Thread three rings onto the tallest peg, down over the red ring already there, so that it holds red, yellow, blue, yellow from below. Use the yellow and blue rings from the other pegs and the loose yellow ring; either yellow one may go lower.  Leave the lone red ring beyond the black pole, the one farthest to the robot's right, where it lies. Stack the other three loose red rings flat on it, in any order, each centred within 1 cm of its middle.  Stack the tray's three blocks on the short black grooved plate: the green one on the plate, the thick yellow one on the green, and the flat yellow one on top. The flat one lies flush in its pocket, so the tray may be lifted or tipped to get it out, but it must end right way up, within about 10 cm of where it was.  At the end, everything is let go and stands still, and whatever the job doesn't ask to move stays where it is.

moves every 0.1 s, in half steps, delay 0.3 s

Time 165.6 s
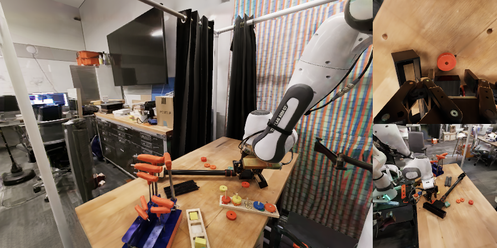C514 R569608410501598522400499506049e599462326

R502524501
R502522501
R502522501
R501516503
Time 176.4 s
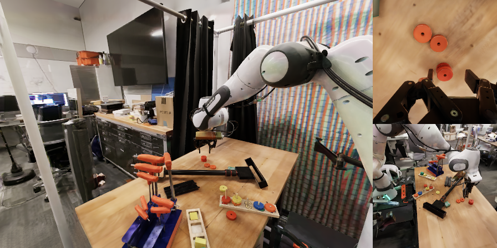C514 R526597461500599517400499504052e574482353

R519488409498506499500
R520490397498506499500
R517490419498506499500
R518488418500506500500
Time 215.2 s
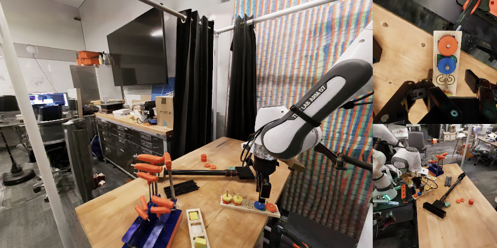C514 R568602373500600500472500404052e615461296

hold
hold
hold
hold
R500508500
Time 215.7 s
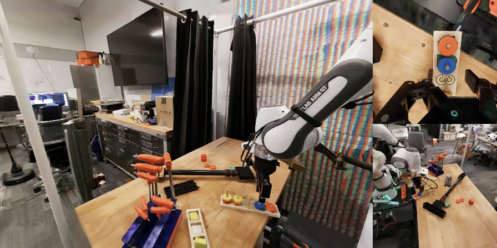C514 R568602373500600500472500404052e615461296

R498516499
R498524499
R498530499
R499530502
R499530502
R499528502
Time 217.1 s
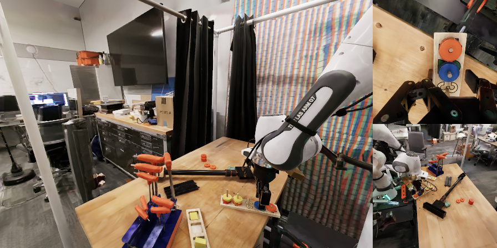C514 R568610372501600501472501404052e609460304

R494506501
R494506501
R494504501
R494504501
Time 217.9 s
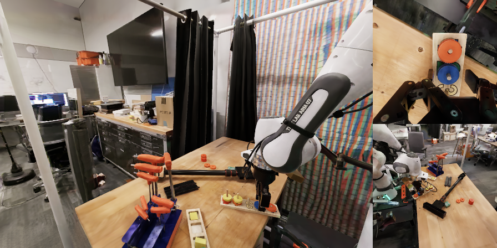C514 R568611372501600500472500404052e608460306

hold
hold
hold
hold
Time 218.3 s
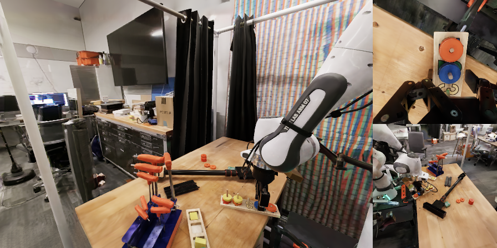C514 R568611373500600500472500404052e608460307

R499498497500500500460
R499498497500500500460
R499498497500500500460
R501498498500500500461
R501498498500500500465
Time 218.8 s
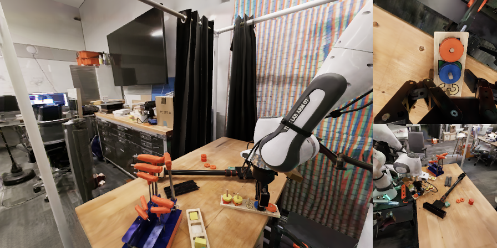C514 R568611373500600500472500404037e608460307

R501498498500500500465
R501498498500500500465
hold
hold
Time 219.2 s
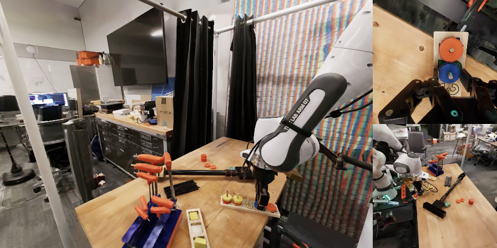C514 R568611373500600500472500404036e609460306

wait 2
R496486495
R493472493
R493452493
R493438495
R494440498
R496446499
R499448502499502487490
R498444506494502474490
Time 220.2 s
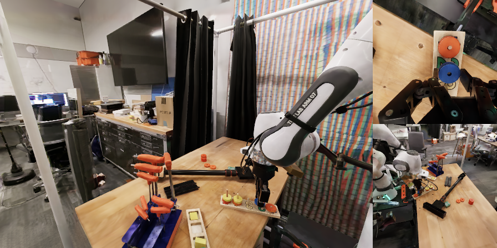C514 R567604372500600499473499404036e613461299

R483452515491502460490
R467460526490504452490
R450478534490504447490
R437496539488504443490
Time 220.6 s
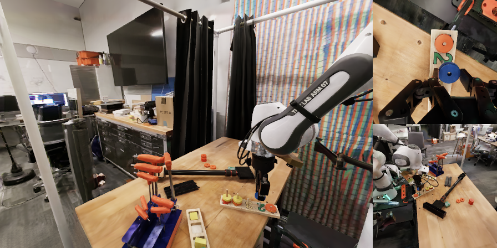C514 R566597371507600496474498403036e614461295

R420508542487504448490
R408516546488504453490
R425520543492504466490
R427520542495504475490
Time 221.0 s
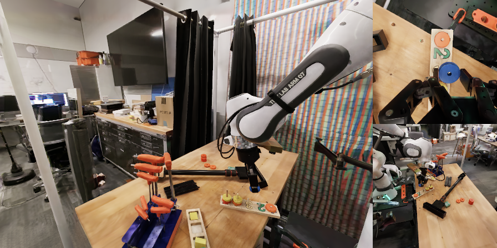C514 R557591373532594491473499404036e603460305

R435518538497504483490
R437512535499502487490
R442510531502502489490
R451510525502502489490
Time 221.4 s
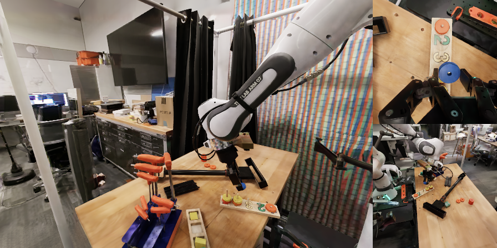C514 R548592377540591487473498404036e593461317

R468510519502504489490
R477518516504504491490
R485526514503502492490
R489530512503502492490
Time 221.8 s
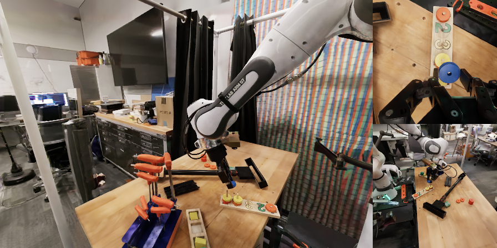C514 R540592379542590486473497404036e588463322

R489532512503502492490
R488532514505502493490
R485532514505502493490
R487530513506502495490
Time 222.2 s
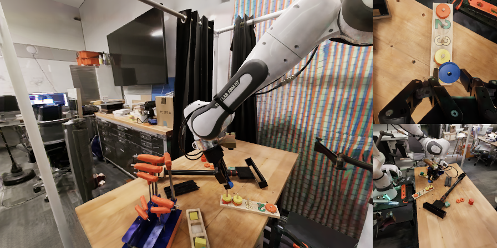C514 R539594380543589485473497404036e585464325

R488526514506502495490
R489522512506502495490
R491518513507502497490
R491516513507502497490
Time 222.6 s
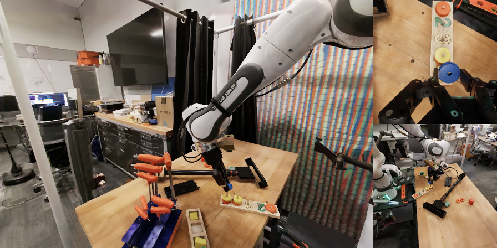C514 R539596380544589484472497404036e584465326

R492516512507500497490
R492516512507500497490
R493516510505500496490
R495512507
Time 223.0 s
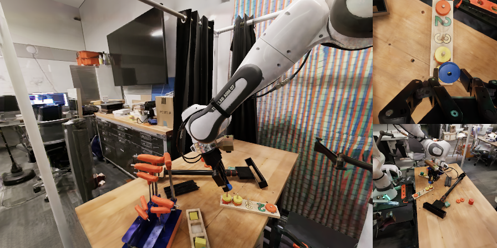C514 R538596380544589485472497404036e583466327

R497506505
hold
hold
hold
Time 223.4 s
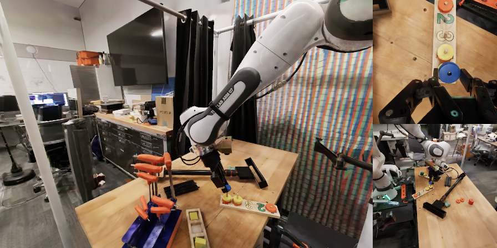C514 R537598381545588487472500404036e582466328

R503498499
R504498498
R504498498
R504498498
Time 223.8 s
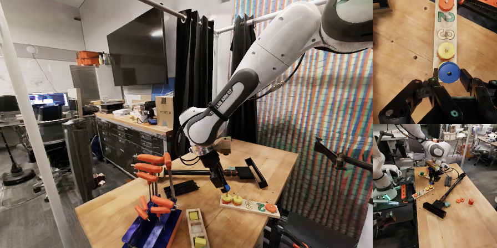C514 R537598381545588487472500404036e582467329

R504498498
R504498498
R504498498
R504498498
R504498498
R504498498
R504498498
R504498498
R504498498
R501500498
R499502497
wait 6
R501502498
R504502498
R506502499
R506500499
R506498499
R504498501
R504498501
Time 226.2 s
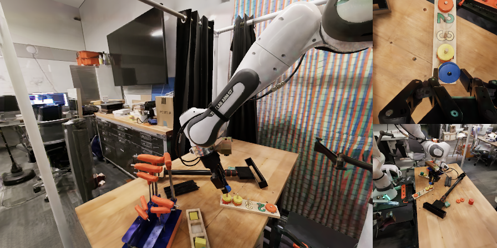C514 R538599381546588487472500404036e582466329

R503500502
hold
hold
hold
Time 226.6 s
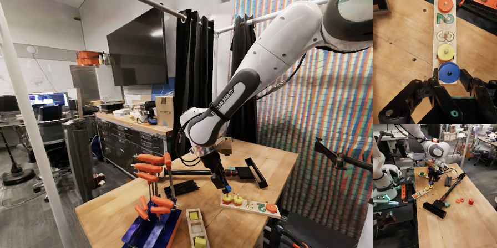C514 R538599381546588487472500404036e582466328

hold
R502504504
R502506504
R501508503
R499508502
R499508502
R499506502
R499506502
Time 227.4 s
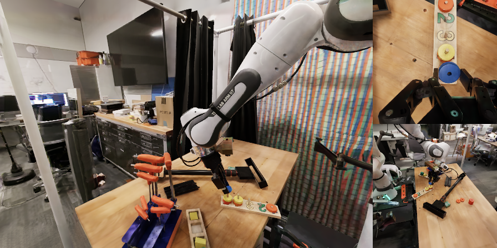C514 R539599381545588487472500404036e582466328

R499504502
R499504502
R499504502
R499504502
R497504501
R497504501
R497504501
R497504501
R497504501
R497502501
R497502501
R497502501
R498502499502500511490
R499502497507500522490
R498502496509500533490
R498502492511500541490
R500500490510500546490
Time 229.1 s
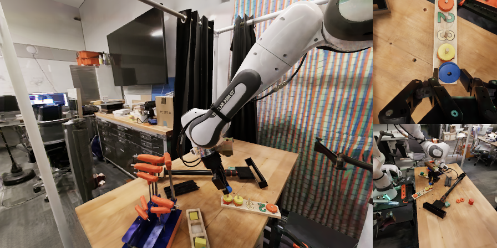C514 R538600381544589488472501404036e583466327

R499498487510500548490
R502498487512500547490
R506496485512500547490
R510494482511500544490
